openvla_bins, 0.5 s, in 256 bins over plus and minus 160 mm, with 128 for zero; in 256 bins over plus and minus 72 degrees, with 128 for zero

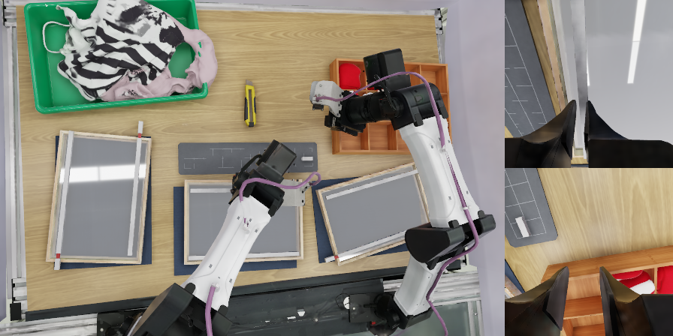R 195 -116 832, -56 -1 83, 14 -99 9, 33. L -27 54 838, 2 7 100, 1 100 -7, 9. Camera 864, 18 -7 -98

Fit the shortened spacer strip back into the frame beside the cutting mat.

128 128 128 128 128 128 87 124 123 131 128 131 128 0
